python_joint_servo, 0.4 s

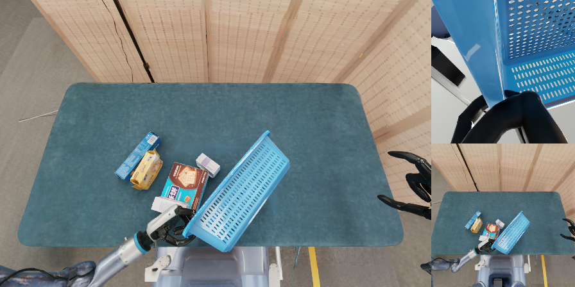R joints 10 -45 5 -94 -94 94 24, 360 -387 335, 44 66 -60, 71 16 69, 100, tips -26 71 136, -32 156 134, -34 78 85, -46 79 69, -62 78 62. L joints -34 -94 10 -89 105 79 -70, 225 29 218, -33 -76 56, 92 -39 2, 3, tips 15 99 103, 38 111 128, 37 79 83, 48 81 66, 63 82 57. Camera 263 -12 733, 38 1 -92, 3 -100 1
right.servo_j([0.167, -0.782, 0.093, -1.637, -1.648, 1.635, 0.417])
right.gripper.move(0.100)
right.move_thumb(-0.026, 0.071, 0.136)
right.move_index(-0.032, 0.156, 0.134)
right.move_middle(-0.034, 0.078, 0.085)
right.move_ring(-0.046, 0.079, 0.069)
right.move_little(-0.062, 0.078, 0.062)
left.servo_j([-0.592, -1.638, 0.169, -1.546, 1.827, 1.374, -1.224])
left.gripper.move(0.003)
left.move_thumb(0.015, 0.099, 0.103)
left.move_index(0.038, 0.111, 0.128)
left.move_middle(0.037, 0.079, 0.083)
left.move_ring(0.048, 0.081, 0.066)
left.move_little(0.063, 0.082, 0.057)

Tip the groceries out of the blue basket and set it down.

left.servo_j([-0.781, -1.617, 0.001, -1.804, 1.578, 1.073, -0.598])
left.gripper.move(0.000)
left.move_index(0.038, 0.110, 0.128)
